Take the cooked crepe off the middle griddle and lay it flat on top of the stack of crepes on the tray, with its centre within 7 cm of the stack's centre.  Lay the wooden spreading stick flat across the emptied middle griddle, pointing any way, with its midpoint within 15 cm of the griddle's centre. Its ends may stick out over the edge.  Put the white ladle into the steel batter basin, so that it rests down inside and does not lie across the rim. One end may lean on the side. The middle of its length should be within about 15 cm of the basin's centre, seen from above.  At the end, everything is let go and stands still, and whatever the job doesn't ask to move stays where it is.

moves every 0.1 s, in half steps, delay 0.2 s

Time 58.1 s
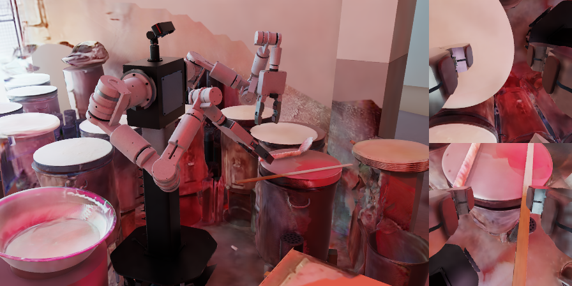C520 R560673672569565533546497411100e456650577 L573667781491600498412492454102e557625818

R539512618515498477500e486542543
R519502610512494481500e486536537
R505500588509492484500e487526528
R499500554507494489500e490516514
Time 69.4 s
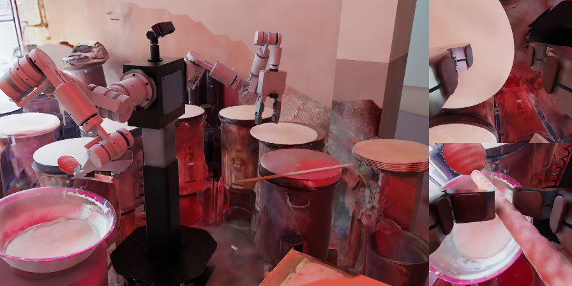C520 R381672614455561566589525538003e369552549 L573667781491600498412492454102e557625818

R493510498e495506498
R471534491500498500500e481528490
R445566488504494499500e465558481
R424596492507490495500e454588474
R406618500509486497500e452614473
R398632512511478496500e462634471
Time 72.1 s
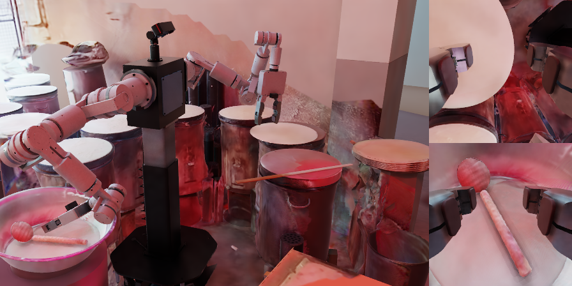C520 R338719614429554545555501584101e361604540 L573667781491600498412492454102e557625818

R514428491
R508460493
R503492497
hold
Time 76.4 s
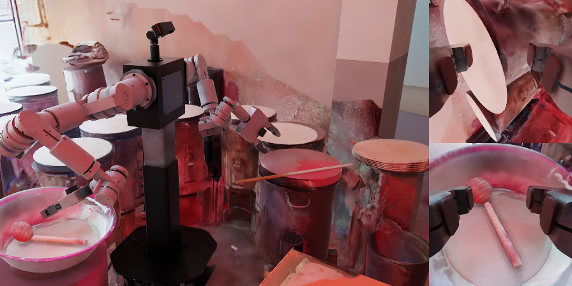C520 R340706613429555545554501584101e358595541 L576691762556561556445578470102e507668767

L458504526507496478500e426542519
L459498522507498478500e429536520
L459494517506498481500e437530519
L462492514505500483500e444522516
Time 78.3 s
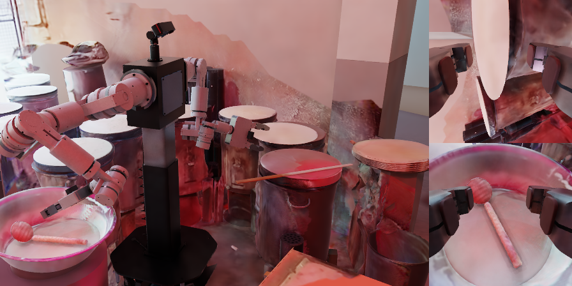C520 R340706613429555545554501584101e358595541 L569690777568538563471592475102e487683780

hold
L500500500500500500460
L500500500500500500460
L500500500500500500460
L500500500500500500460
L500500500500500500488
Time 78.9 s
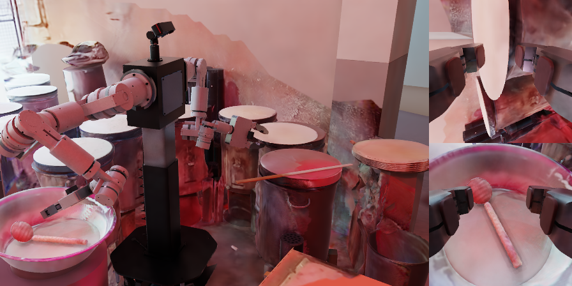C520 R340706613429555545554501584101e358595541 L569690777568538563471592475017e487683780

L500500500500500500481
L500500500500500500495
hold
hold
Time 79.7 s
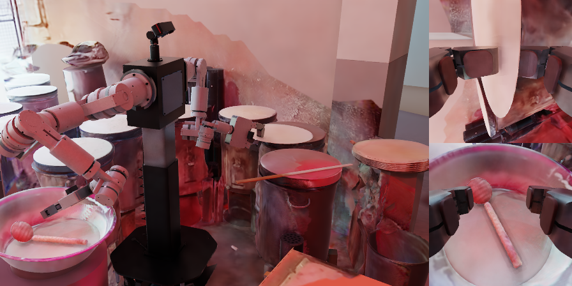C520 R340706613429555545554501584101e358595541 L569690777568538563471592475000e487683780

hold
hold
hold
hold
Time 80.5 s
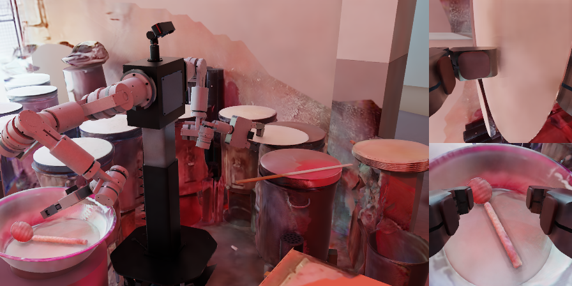C520 R340706613429555545554501584101e358595541 L569690777568538563471592475000e488683780

L526428488505510492500
L532412484507514489500e509494490
L534406483506514487500e503494490
L529410487505512490500
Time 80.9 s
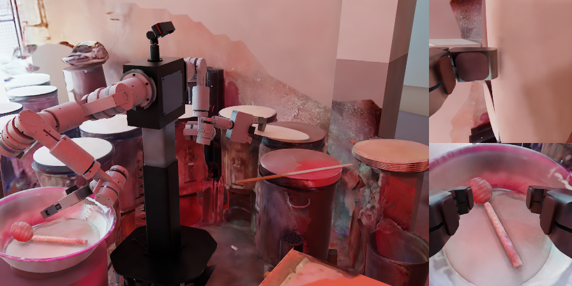C520 R340706613429555545554501584101e358595541 L575675774575531558475595481001e492681779

L533408486505512490500
L533410486505512490500
L526428488505510492500e505494492
L518448491504508494500e493498494
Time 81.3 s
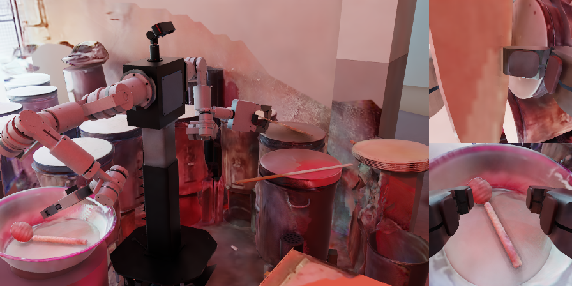C520 R340706613429555545554501584101e358595541 L581656772582524552480597487000e496679777

L507476495
L502494499
hold
hold
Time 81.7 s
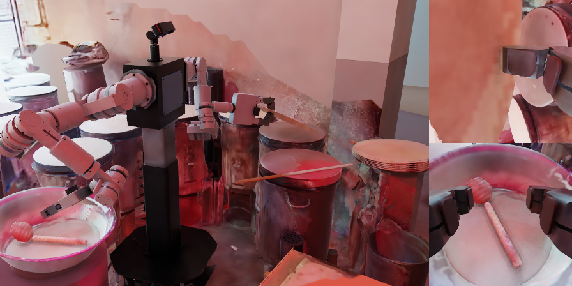C520 R340706613429555545554501584101e358595541 L583650770585520549482598490000e497679776

hold
hold
hold
hold
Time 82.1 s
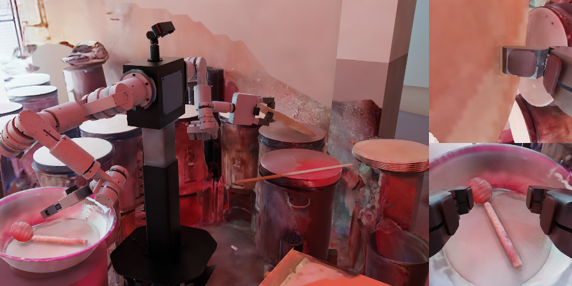C520 R340706613429555545554501584101e358595541 L583650770585520549482598490000e497679776

hold
hold
hold
hold
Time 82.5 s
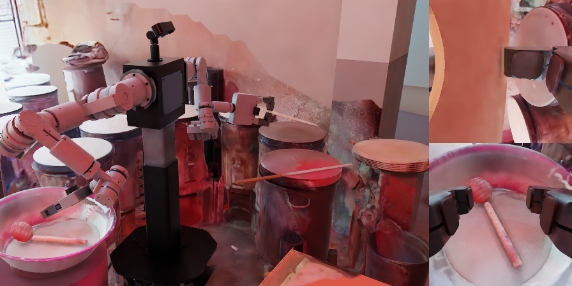C520 R340706613429555545554501584101e358595541 L583650770585520549482598490000e497679776

hold
hold
hold
hold
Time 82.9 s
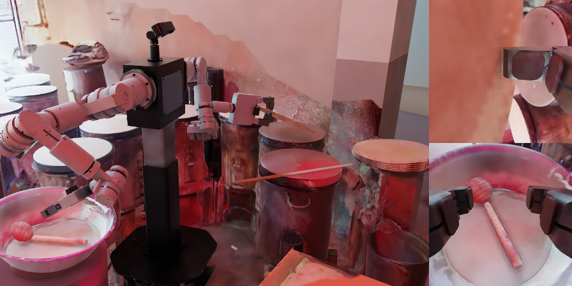C520 R340706613429555545554501584101e358595541 L583650770585520549482598490000e497679776

hold
hold
hold
hold
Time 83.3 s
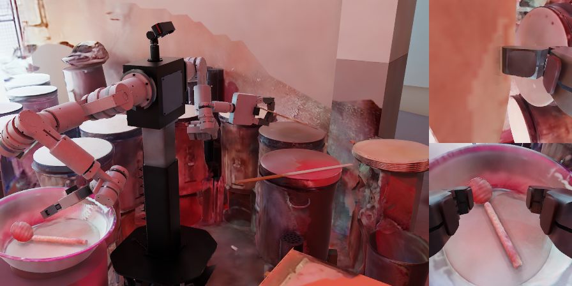C520 R340706613429555545554501584101e358595541 L583650770585520549482598490000e497679776

hold
hold
hold
hold
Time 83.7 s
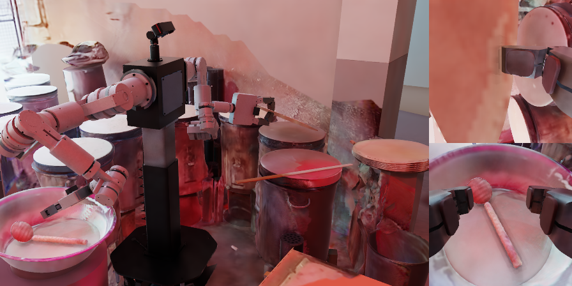C520 R340706613429555545554501584101e358595541 L583650770585520549482598490000e497679776

hold
hold
hold
hold
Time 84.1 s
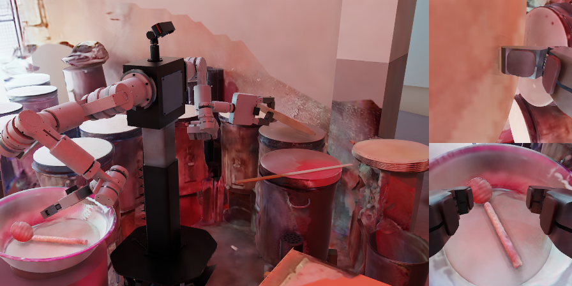C520 R340706613429555545554501584101e358595541 L583650770585520549482598490000e497679776

hold
hold
hold
hold
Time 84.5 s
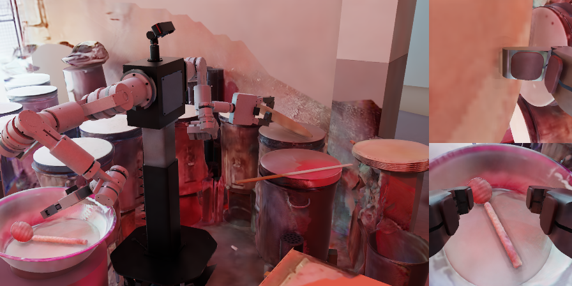C520 R340706613429555545554501584101e358595541 L583650770585520549482598490001e497679776

hold
hold
hold
hold
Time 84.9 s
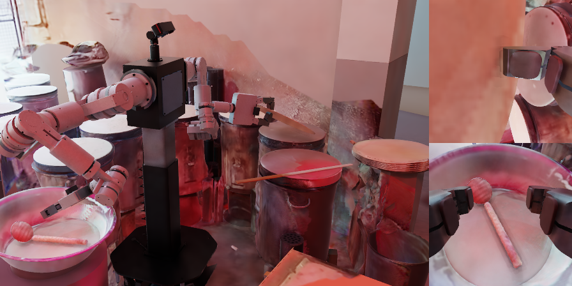C520 R340706613429555545554501584101e358595541 L583650770585520549482598490000e497679776

hold
hold
hold
hold
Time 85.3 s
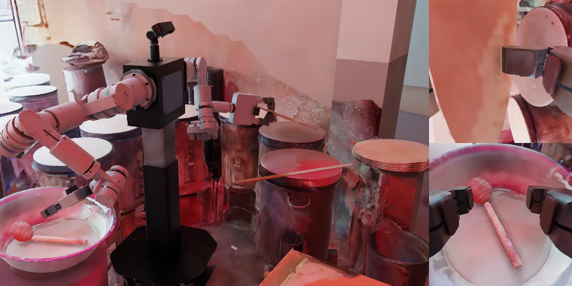C520 R340706613429555545554501584101e358595541 L583650770585520549482598490000e497679776

hold
hold
hold
hold
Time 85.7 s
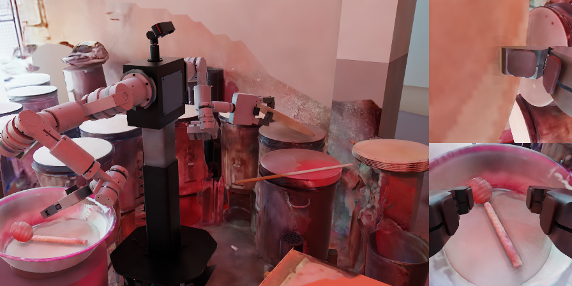C520 R340706613429555545554501584101e358595541 L583650770585520549482598490000e497679776

hold
hold
hold
hold
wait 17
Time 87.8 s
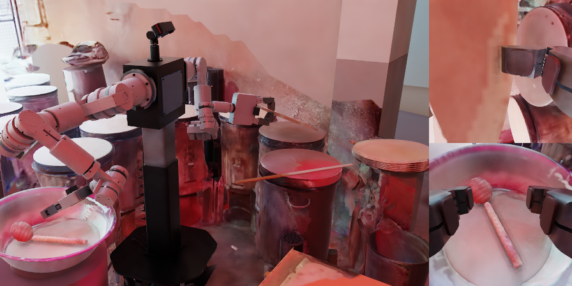C520 R340706613429555545554501584101e358595541 L583650770585520549482598490000e497679776

hold
hold
hold
hold
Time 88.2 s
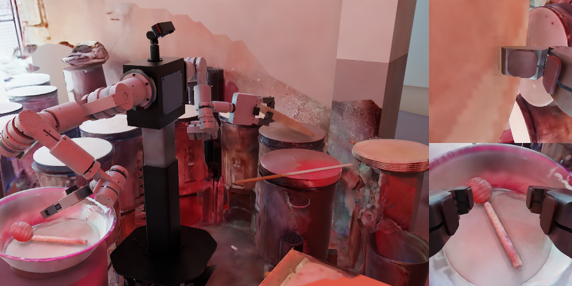C520 R340706613429555545554501584101e358595541 L583650770585520549482598490000e497679776

hold
hold
hold
hold
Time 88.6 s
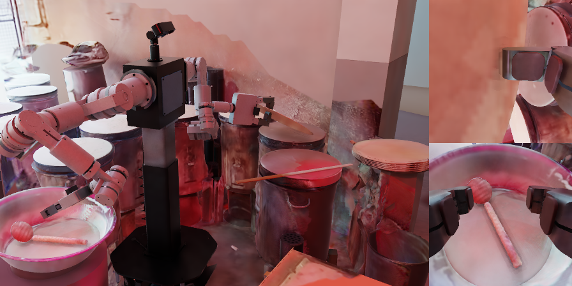C520 R340706613429555545554501584101e358595541 L583650770585520549482598490001e497679776

hold
hold
hold
hold
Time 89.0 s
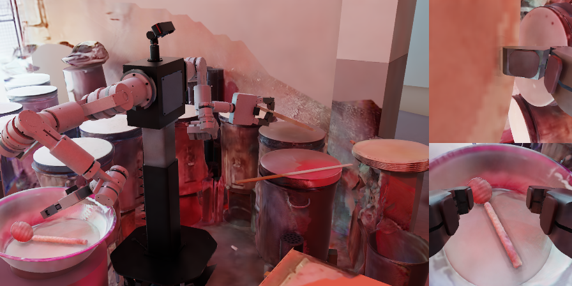C520 R340706613429555545554501584101e358595541 L583650770585520549482598490000e497679776

hold
hold
hold
hold
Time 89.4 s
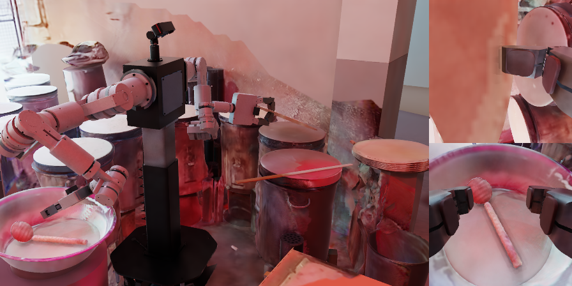C520 R340706613429555545554501584101e358595541 L583650770585520549482598490000e497679776

hold
hold
hold
hold
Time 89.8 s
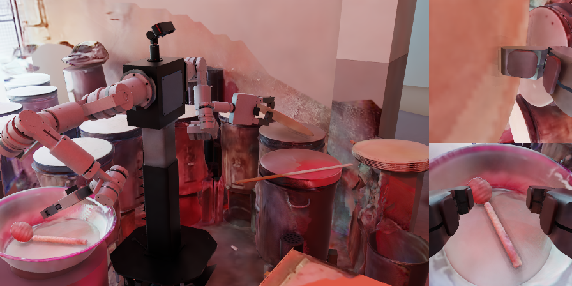C520 R340706613429555545554501584101e358595541 L583650770585520549482598490000e497679776

hold
hold
hold
hold
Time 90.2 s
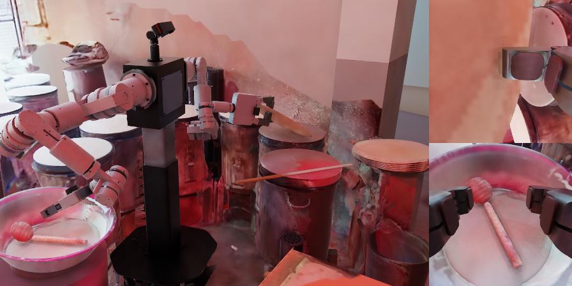C520 R340706613429555545554501584101e358595541 L583650770585520549482598490001e497679776

hold
hold
hold
hold
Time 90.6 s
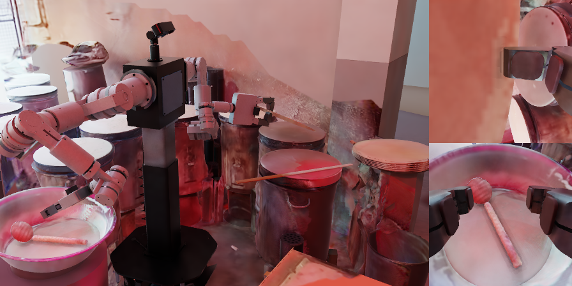C520 R340706613429555545554501584101e358595541 L583650770585520549482598490000e497679776

hold
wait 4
L507496495e503500501
L522486483502504495500e508500505
L543472467507510489500e520500514
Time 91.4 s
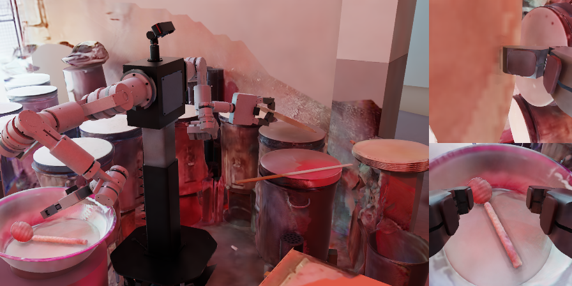C520 R340706613429555545554501584101e358595541 L584649770584520549482598490000e498679777

L564462449509516484500e531498521
L581454432512520481500e539494524
L594450414516522479500e546490528
L604452402516526481500e555486529
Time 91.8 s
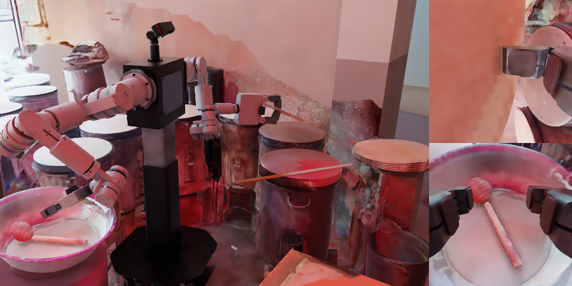C520 R340706613429555545554501584101e358595541 L597641759591508540492600497000e503678780

L614458392516528481500e562482535
L620468385517530483500e566478540
L625484383520532484500e570472545
L631500392517532489500e572468550
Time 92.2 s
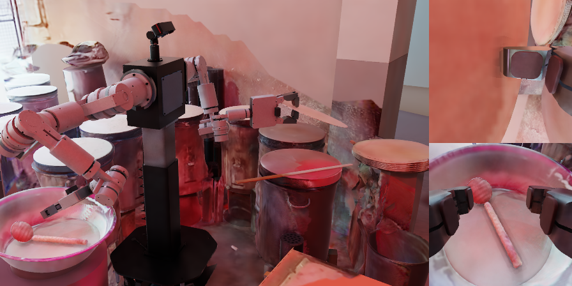C520 R340706613429555545554501584101e358595541 L620633734598492519507599509000e515674787

L636516407517530494500e572460550
L641528425515528499500e572454550
L645542449514524503500e568450552
L645546472509522507500e564446553
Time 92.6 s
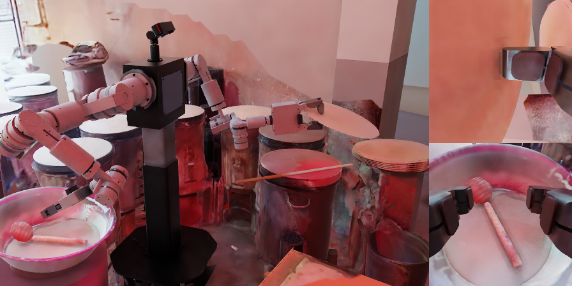C520 R340706613429555545554501584101e358595541 L648637712599487494514597518000e529666798

L647548499506518511500e561442556
L644542526503514514500e557438556
L638536545500512517500e551438556
L630524563495508517500e543438554
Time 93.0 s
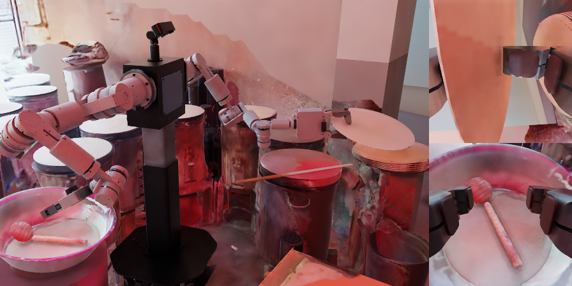C520 R340706613429555545554501584101e358595541 L678649709598496479509598520000e542655809

L618514576491506516500e538440550
L606506580490504514500e531444548
L593496585490502514500e525448544
L576488579488502513500e519454540
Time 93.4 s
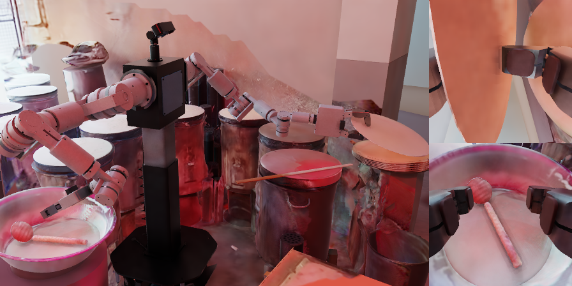C520 R340706613429555545554501584101e358595541 L703654722596507473497599515000e550643820

L562482571487500511500e514460533
L547484559490500508500e512466526
L533484543493500505500e508476521
L519492529e504486511
